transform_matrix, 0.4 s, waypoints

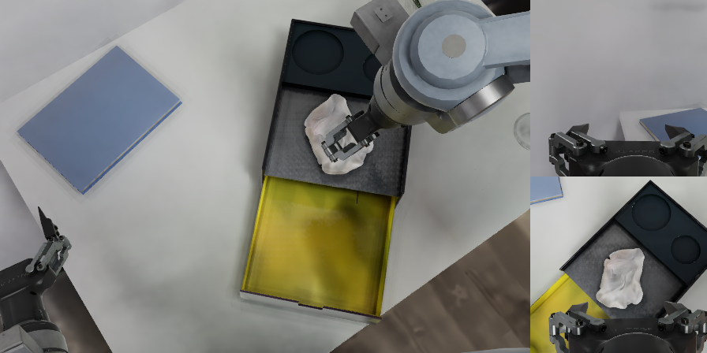R 361 -243 149, 21 0 -98, 0 -100 0, 102. L 537 206 107, 95 -14 -28, -15 -99 2, 103. Camera 135 63 931, 30 -20 -93, -56 -83 0
right matrix: 0.978 -0.001 0.209 0.361 0.000 -1.000 -0.004 -0.243 0.209 0.004 -0.978 0.149; gripper: 0.102
left matrix: 0.278 -0.145 0.950 0.537 -0.026 -0.989 -0.144 0.206 0.960 0.015 -0.279 0.107; gripper: 0.103

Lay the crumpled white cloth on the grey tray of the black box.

done
